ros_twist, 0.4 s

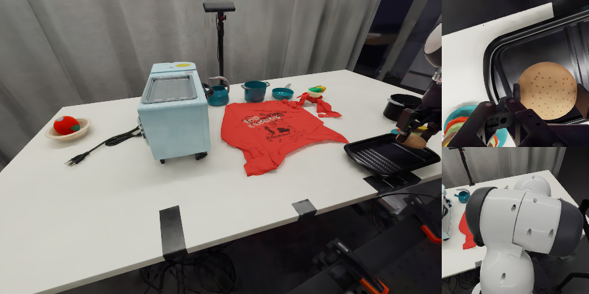R 323 -314 66, -2 3 -100, 43 90 2, 62. Camera 159 382 404, 72 -30 -62, -41 -91 -3

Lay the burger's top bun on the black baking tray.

twist: {linear: {x: -0.002, y: 0.008, z: -0.010}, angular: {x: 0.01, y: 0.00, z: -0.01}}
gripper: {position: 0.052}
